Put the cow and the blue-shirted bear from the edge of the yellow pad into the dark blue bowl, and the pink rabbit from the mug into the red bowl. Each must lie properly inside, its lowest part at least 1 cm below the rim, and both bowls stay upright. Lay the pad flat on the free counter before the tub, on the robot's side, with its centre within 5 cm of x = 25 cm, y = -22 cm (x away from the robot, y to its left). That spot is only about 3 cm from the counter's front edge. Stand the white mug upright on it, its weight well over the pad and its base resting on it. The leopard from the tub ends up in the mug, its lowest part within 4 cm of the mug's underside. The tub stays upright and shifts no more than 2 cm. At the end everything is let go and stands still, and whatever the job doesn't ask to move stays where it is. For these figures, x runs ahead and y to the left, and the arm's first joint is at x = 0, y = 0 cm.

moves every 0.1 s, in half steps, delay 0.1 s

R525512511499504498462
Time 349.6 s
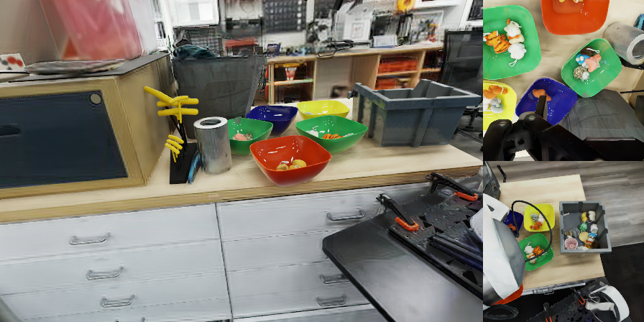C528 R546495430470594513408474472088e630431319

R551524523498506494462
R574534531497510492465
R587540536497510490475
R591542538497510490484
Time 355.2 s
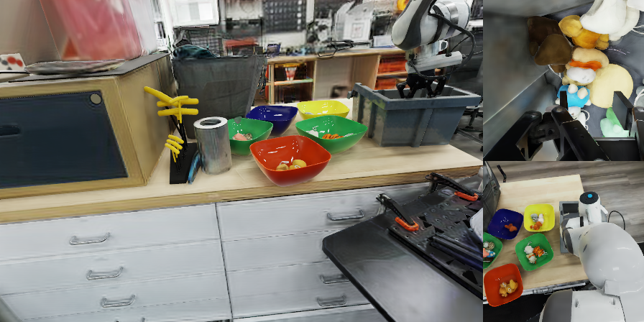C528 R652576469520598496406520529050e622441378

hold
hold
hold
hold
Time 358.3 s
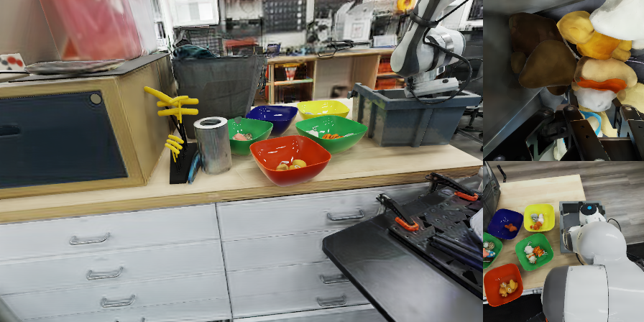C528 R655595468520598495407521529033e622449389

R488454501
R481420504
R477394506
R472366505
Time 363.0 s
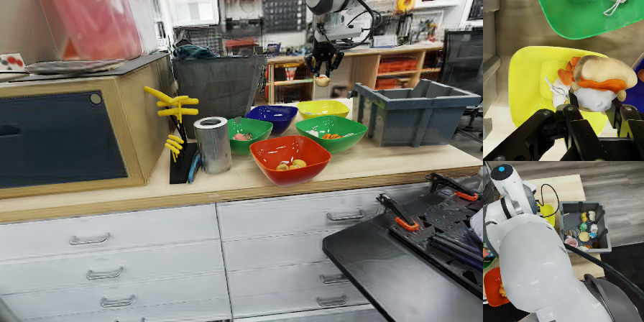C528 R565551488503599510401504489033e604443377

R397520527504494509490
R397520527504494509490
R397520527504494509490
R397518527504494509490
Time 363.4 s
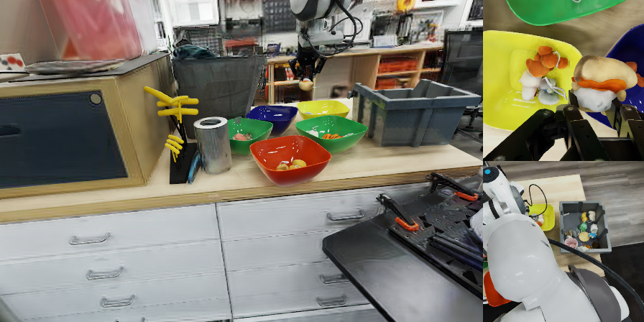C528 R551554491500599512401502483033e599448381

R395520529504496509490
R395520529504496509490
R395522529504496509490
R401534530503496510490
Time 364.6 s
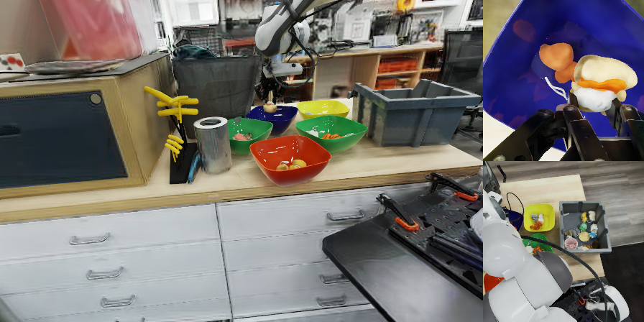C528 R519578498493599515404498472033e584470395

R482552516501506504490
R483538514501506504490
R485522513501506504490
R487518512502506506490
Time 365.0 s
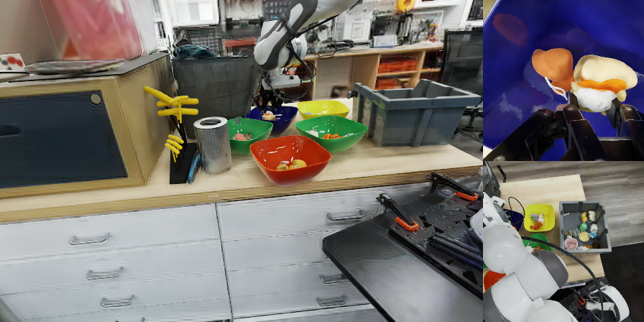C528 R518586499494599514404498472033e583475397

R490514510502506506490
R490516507501506504490
R492516506501506504490
R492516506501506504490
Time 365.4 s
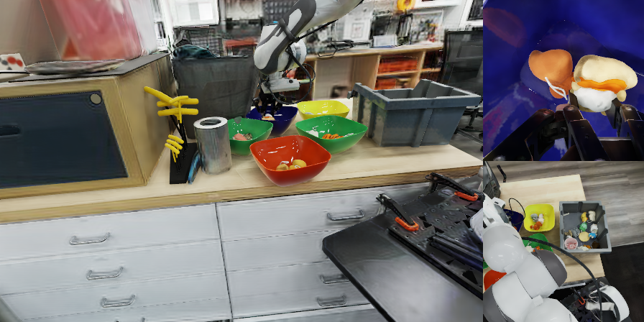C528 R518588499493599514404498472033e582477398

R491516509501506504490
R493514507501506504490
R491508509501506504490
R493502507502506506490
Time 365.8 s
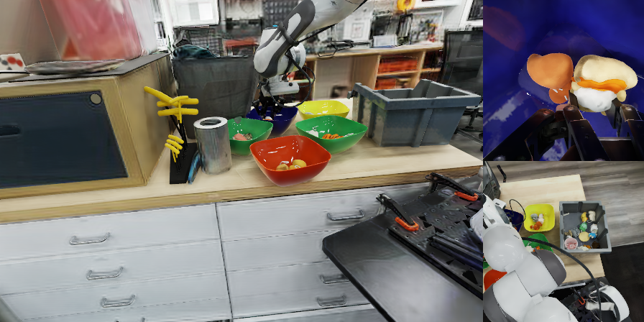C528 R518591499493599514404498472033e582479398

R493498507502506506526
R494496505501506504526
R494498505501506504526
R495498504501506504518
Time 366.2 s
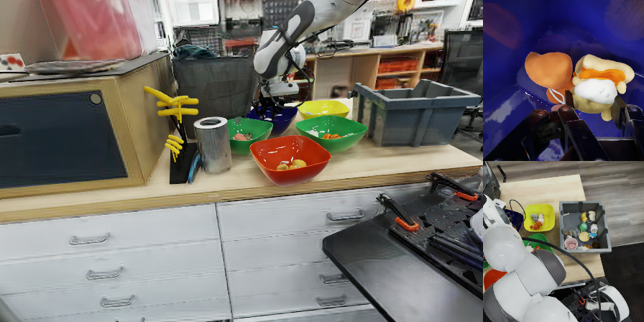C528 R518591500493599515404497473049e582479398

R497498502501504504509
hold
hold
hold
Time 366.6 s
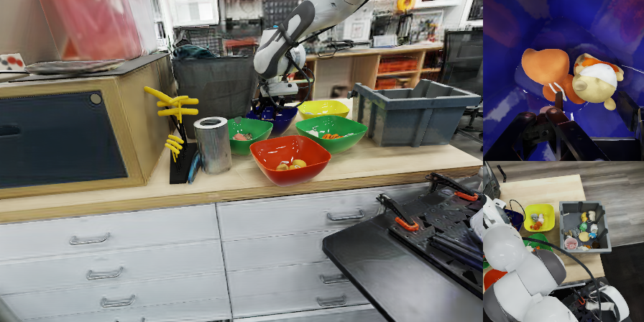C528 R517590500492598516403496474059e582479399

hold
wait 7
R504460495
R510418493
R518374487
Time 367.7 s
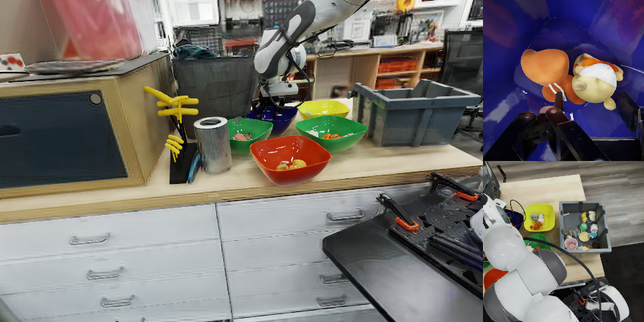C528 R517589501491598516403495475059e583477398

R529344479498500497500
R556346465494504495492
R579358456491506491492
R598396452491510491495
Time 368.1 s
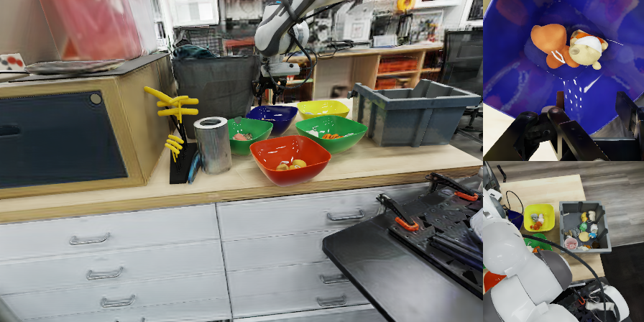C528 R519567501490598518403495476050e587467394

R610430451491512491500
R613452451491514491500
R615470452491516491500
R614474453493516493500
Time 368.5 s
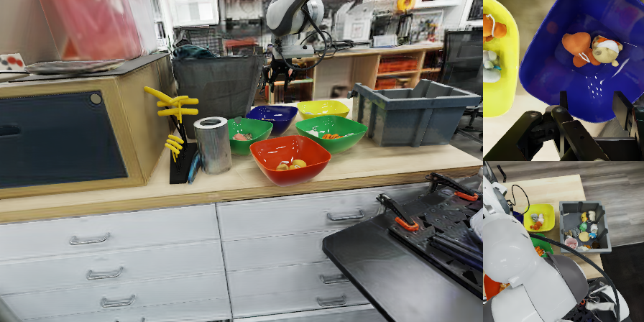C528 R533559498494598517402497481050e593456388

R612476454493518493500
R611476455495518494500
R610474458496518495500
R608474459496518495500
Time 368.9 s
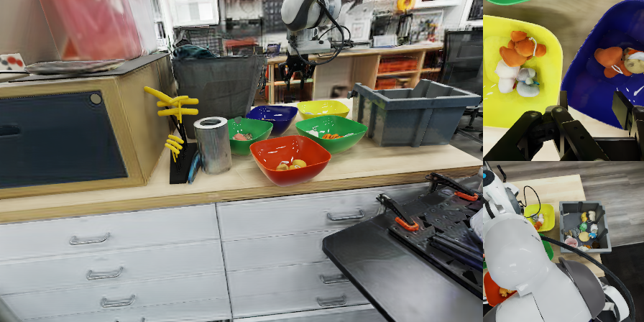C528 R548557494498599515401500489050e598450384

R606474463499516496500
R606474463499516496500
R606474466499516496500
R606474466499518496500
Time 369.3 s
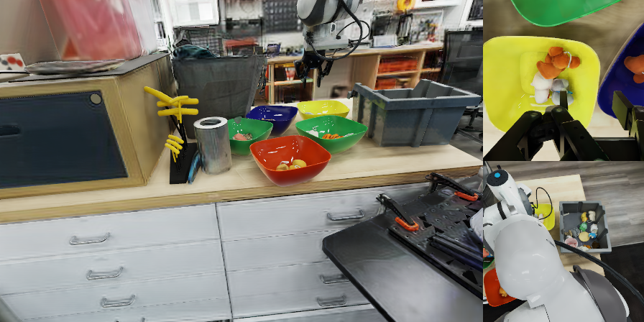C528 R563555491501599514400501496050e603445379

R605474469501518494500
R604474470501516494500
R604474470503516493500
R605474469503516493500
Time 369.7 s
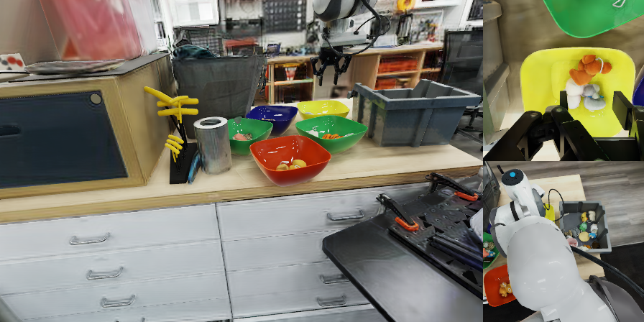C528 R578553488503599513400503505050e607441375

R605474469503516493500
R605474469501516494500
R605474471501516494500
R605474471500516493500
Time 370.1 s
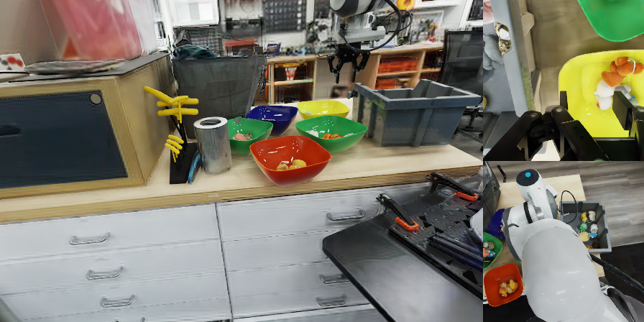C528 R592551485506599512401505512050e612438370

R605474471501516492500
R604474470500516493500
R603474468500516493500
R604474470500516493500
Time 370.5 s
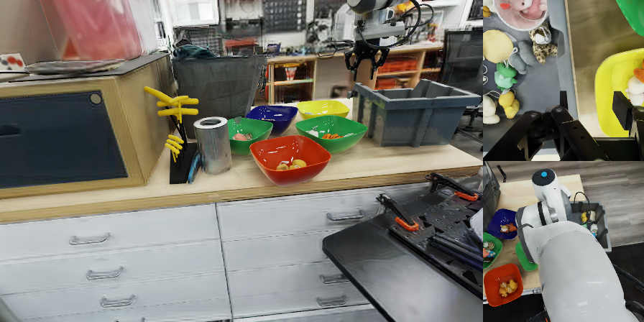C528 R607550482509599512402507520050e615436367

R605474469500516493500
R603474468500516493500
R604478467497516492500
R604480467497518492500
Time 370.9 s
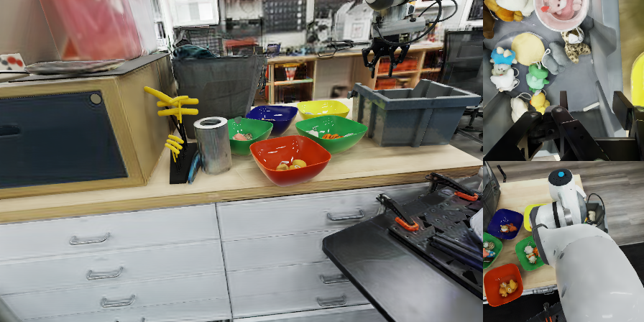C528 R622548479512599511404509527050e619434364

R603484468497518492500
R601498469497520492500
R598510469497520492500
R595520471497520492500
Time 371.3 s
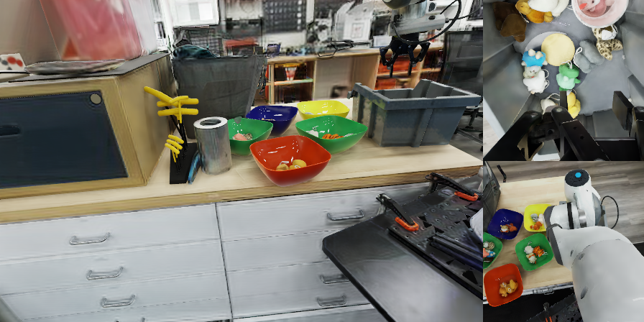C528 R636549476515598509407511536050e621434363

R584538479499520491500
R573556489499520491500
R566570497499520491500
R557584504499518491500
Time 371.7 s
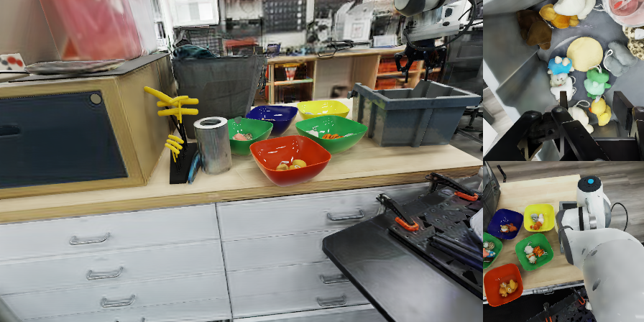C528 R647555473518598506412513545050e623435365

R549586507499516491500
R540578508499514491500
R534564510499512491500
R528550512500510493500
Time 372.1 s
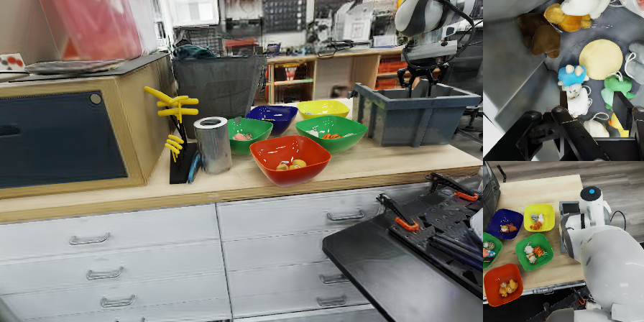C528 R651568472520598503415516551050e622438372

R527538513501508492500
R525528514503508493500
R525520514501506494500
R522516514500506493500
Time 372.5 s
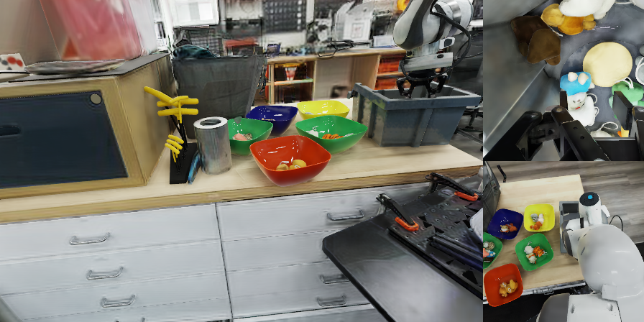C528 R653575472521598503417516554050e621441377

R522514514501504494500
R522512516501504494500
R522514516501504494500
R522510516501504494500
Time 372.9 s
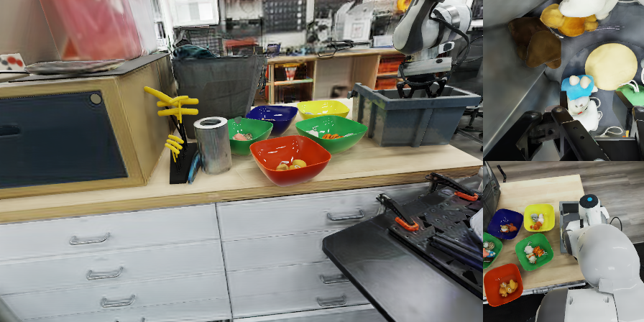C528 R653577472522598502418517555050e621442379

R519506516501504494500
R517500517
R517496517
R517494517
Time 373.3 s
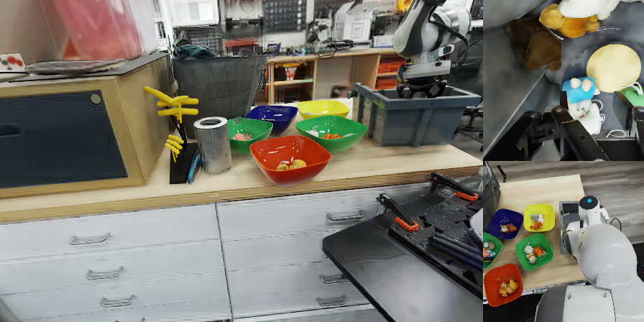C528 R654579472522598502419517556050e621443380

R517494517
R515494514
R510498507
R504500502
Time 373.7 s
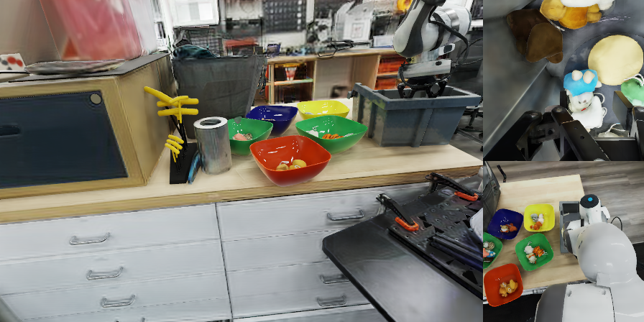C528 R656578474524597503420518557050e621443381

hold
R498498497
R498498497
R498496497
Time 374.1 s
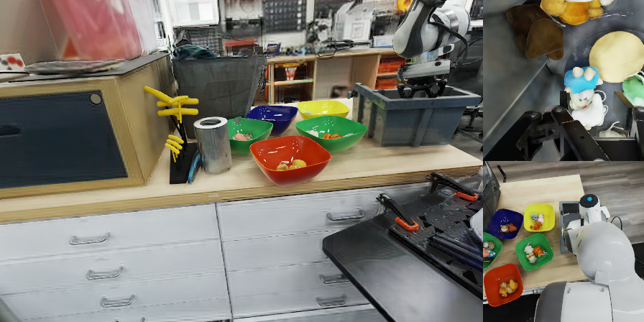C528 R656578474524597503420518557050e620444381

R499498496
R499498496
R499498496
R499498496
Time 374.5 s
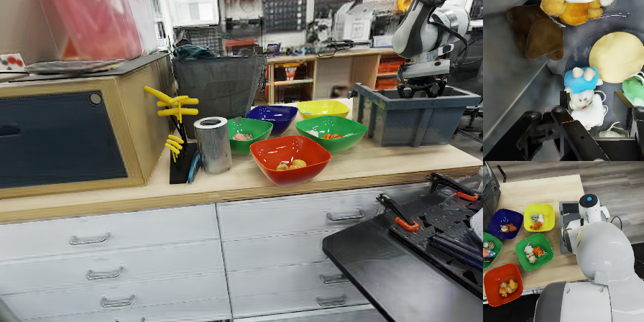C528 R656578474524597503420519557050e620444381

hold
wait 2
R504526502
R511556505
R513568508
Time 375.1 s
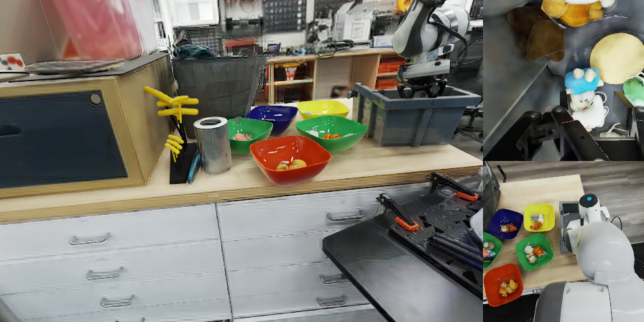C528 R656579473525597502420519556050e620445383

R517582513
R518586519
R515574521
R511562522505500504500
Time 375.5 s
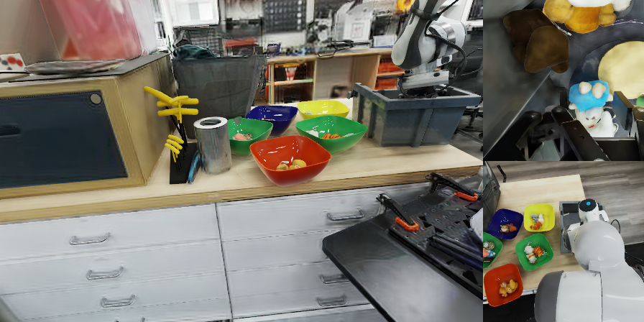C528 R659589472526597500420522556050e620448387

R505540521506498505500
R500526520506498505500
R496516518506498505500
R494512516506498505500
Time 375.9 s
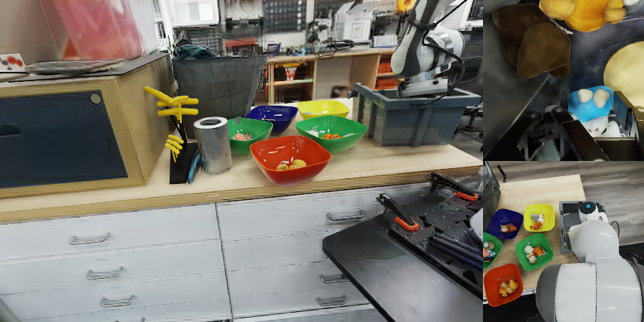C528 R660593473527596499420522556050e619451391

R493512515506498505500
R495514513505498506500
R497512510505498506460
R500510507502498503460
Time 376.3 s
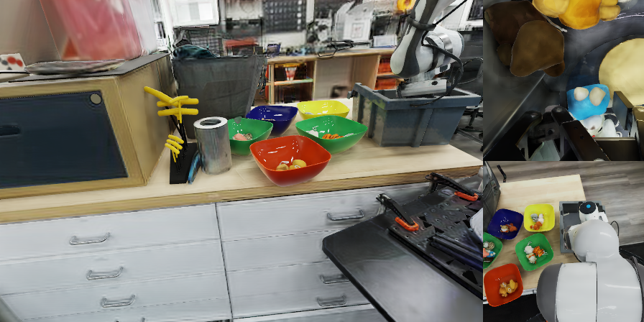C528 R659594474525597501420520557047e620452391

R501506504501498502460
R500502503500498500462
R498500501500498500464
R498500501500500500464
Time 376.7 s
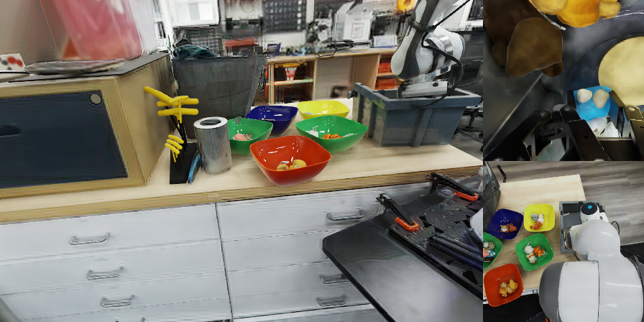C528 R659594475524597502419519556037e621452392

R500500503500500500464
hold
hold
hold
hold
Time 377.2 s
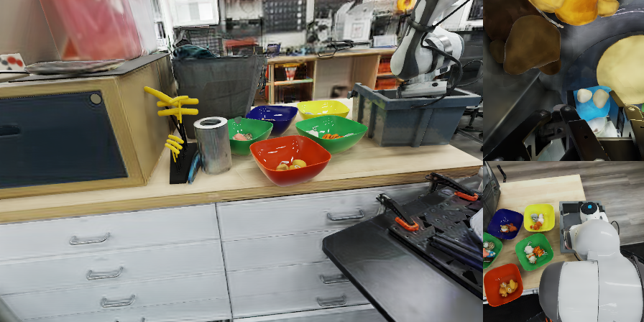C528 R659594475524597502419519556037e620452391

R492492486
R487484475
R475464466
R465444454
R457402454
R457366454
R458338456
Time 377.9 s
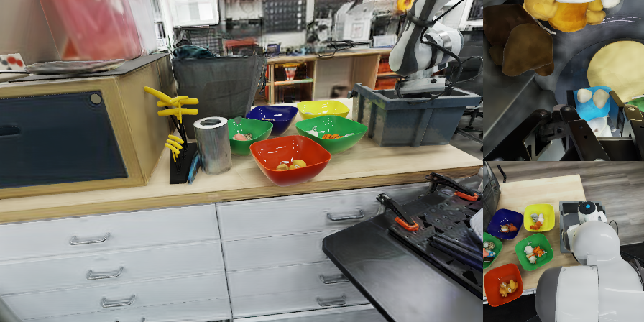C528 R654587475523597504418518555037e620448386

R470370455
R471368452
R465372454497500500490
R455362461496494501490
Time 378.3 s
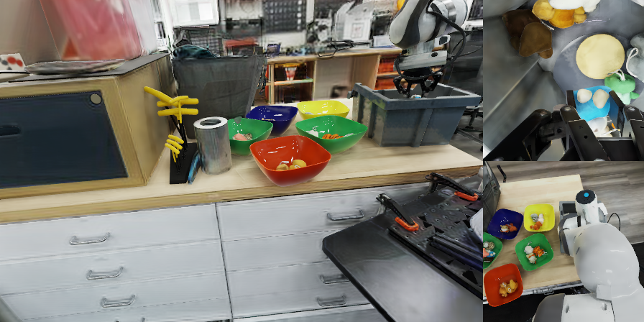C528 R649568475523597504418517554037e620439374

R441358469497486502490
R435360475498478504490
R454400477497482502490
R477440475494488499490
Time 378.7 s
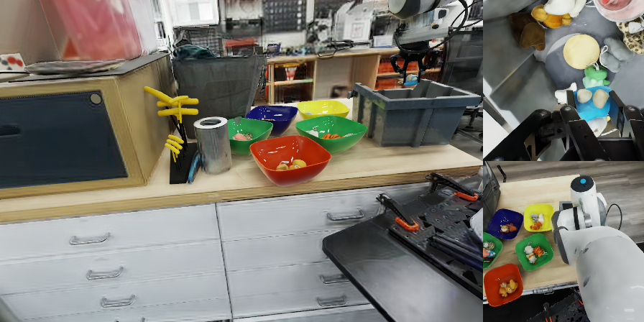C528 R640549475519598508413513547037e621434364

R495474472493496497490
R503492473493498497490
R502496476493500497490
R502496476493500497490
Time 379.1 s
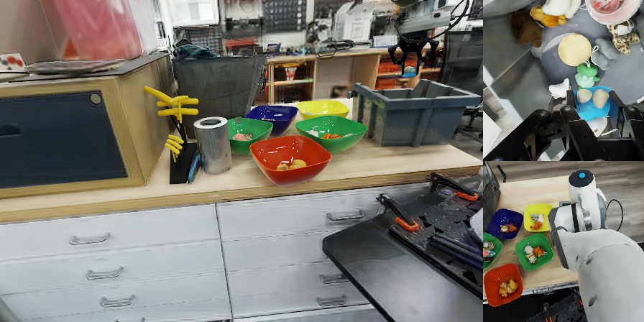C528 R639546474519598508412513546037e622433360

R503496480
R502494486
R501492492
R501494494
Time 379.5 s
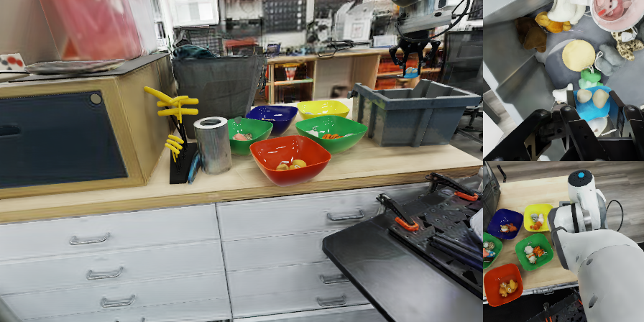C528 R639546472520598505412515545037e622433360

R501498494
R502502496
R500504497
hold
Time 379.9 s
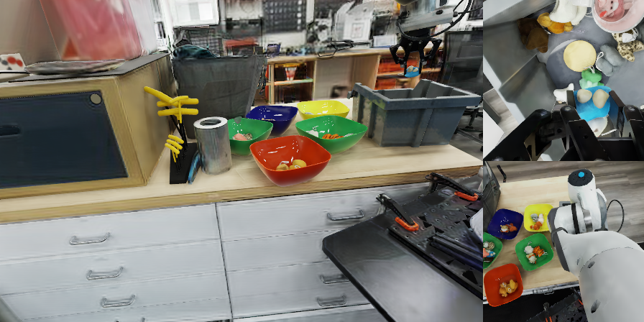C528 R639546471520598505412516545037e622433359

hold
hold
hold
hold
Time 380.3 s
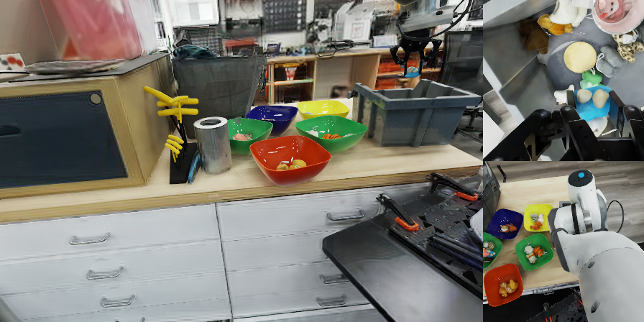C528 R639546471520598505412516545037e622433359

hold
R471498511503494500490
R442494519502490503490
R418492527502484503490
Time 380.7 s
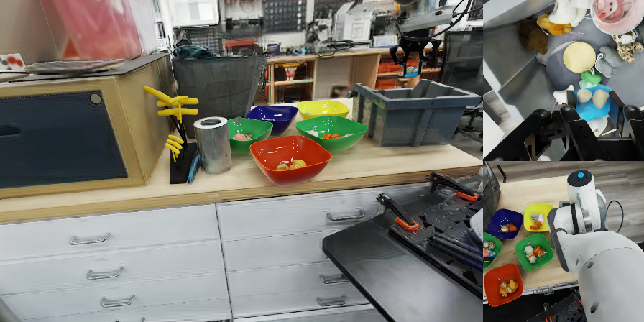C528 R637546471520598505411515544037e622432359

R404490534504482505490
R399490538502482506490
R400490542503484508490
R400496542501484509490
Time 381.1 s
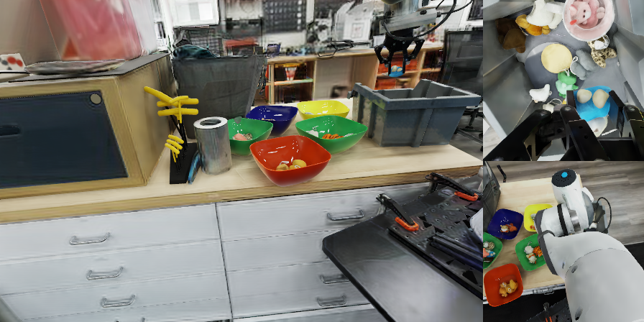C528 R623544474518598509408514536037e620433359

R399502545500482507490
R401506547499480508490
R399512548499480508490
R399518548499480508490
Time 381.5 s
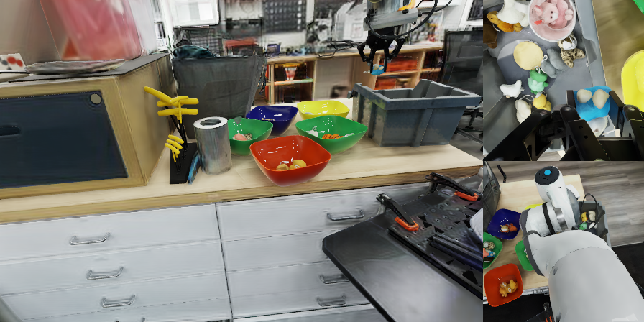C528 R609543477514598511405511529037e617433361

R399520548497480507490
R397524549500478507490
R396526550500478507490
R396528550500478507490
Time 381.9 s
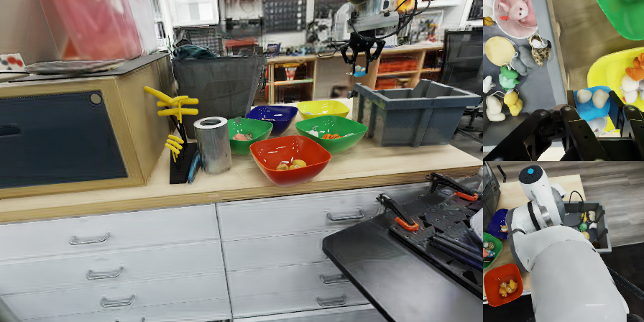C528 R595544481512599513402509520037e613435364

R396530550499478508490
R394532551500478510490
R395532553500478510490
R394532551500478510490
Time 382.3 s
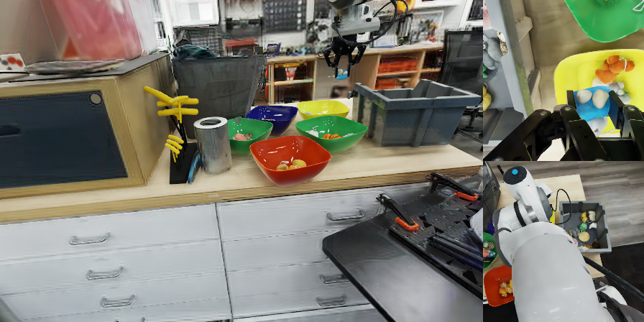C528 R581547484508599514401507511037e608438369

R394532551501478509490
R391534551501480509490
R391534551500480510490
R390534549500478510490
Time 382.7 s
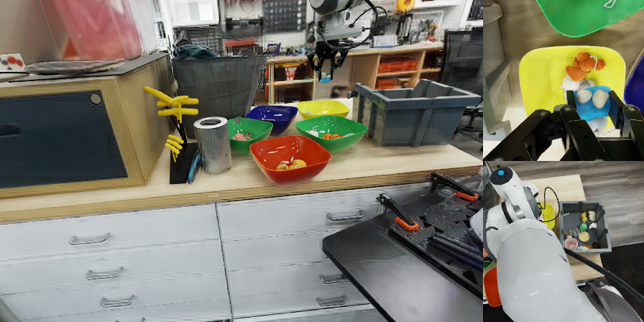C528 R567549488505599515400505502037e604441374

R391534551500478510490
R391534551500478510490
R389536551500478510490
R389536551500478510490
